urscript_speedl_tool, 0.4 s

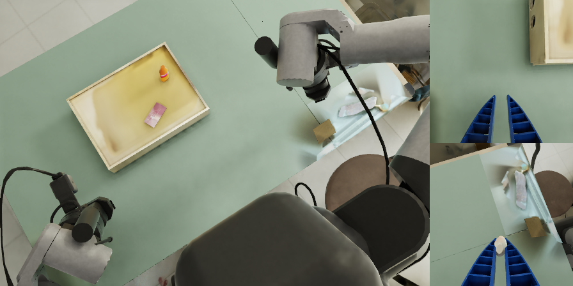R 261 851 313, 43 90 11, 26 -1 -97, 11. L -304 893 10, -20 93 31, 84 0 54, 17. Camera 983, 0 98 19, 100 0 0

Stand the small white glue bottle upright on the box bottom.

speedl(in_tool([-0.130, -0.029, -0.065, 0.23, 0.00, -0.48]), a=5) # right
rq_move(255) # right
speedl(in_tool([0.000, 0.000, 0.000, 0.00, 0.00, 0.00]), a=5) # left
rq_move(211) # left
